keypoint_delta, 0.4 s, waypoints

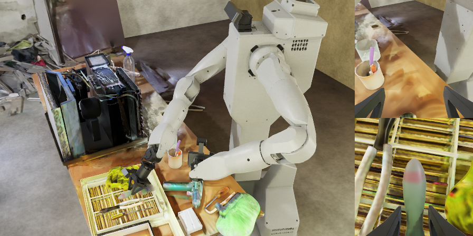R -217 1287 1265, -52 80 -29, -49 0 87, 31. L 114 1114 1328, 15 34 93, 99 0 -16, 68. Camera 1340, 0 56 83, 100 0 0

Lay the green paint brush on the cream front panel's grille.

R503478503504501496499502504 L500500500505500499496500501
